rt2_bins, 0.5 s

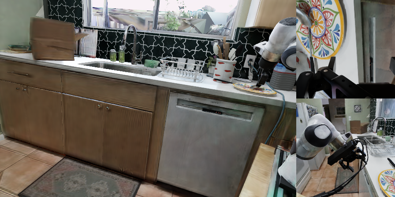R 255 -373 106, 19 -57 -80, -23 77 -60, 89. Camera 124 737 256, 60 -74 -32, -75 -65 10

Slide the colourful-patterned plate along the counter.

0 128 106 121 113 124 137 0
